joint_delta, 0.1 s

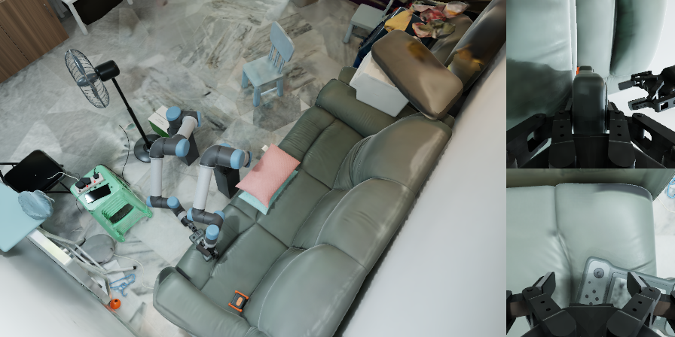R joints -334 -61 95 -140 -98 21, -587 -640 580, -31 0 -95, -6 100 2, 85. L joints -326 -29 69 -40 42 90, -524 -478 484, -15 -99 0, 0 0 100, 31. Camera -780 -1187 2771, 34 29 -89, 64 -77 0

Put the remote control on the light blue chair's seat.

R542574403490476511501 L500500500500500500469
